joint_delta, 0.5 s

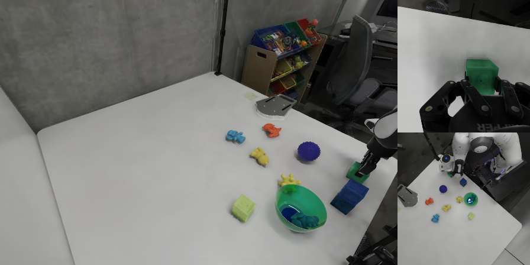R joints -30 38 -2 -135 6 173 -56, 401 -253 42, 0 0 -100, -34 94 0, 48. Camera 283 534 641, 66 -36 -66, -46 -89 2

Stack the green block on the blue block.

R544303467405476399546460
